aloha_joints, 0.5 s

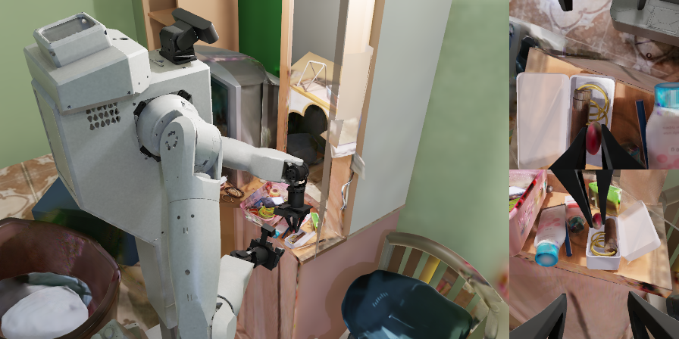R joints 32 -41 32 115 -23 4 -27, 319 -151 35, 89 23 -38, 25 -97 0, 50. L joints 36 18 -68 -88 -36 -16 80, 424 -124 48, -21 -26 -94, -28 94 -20, 12. Camera -426 -1042 1155, 49 67 -56, 81 -59 0
[0.622, 0.316, -1.188, -1.529, -0.620, -0.284, 1.393, 0.13, 0.562, -0.723, 0.564, 2.013, -0.403, 0.071, -0.479, 0.56]

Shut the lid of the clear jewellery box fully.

[0.638, 0.329, -1.217, -1.539, -0.603, -0.276, 1.378, 0.12, 0.562, -0.723, 0.564, 2.013, -0.403, 0.071, -0.479, 0.55]
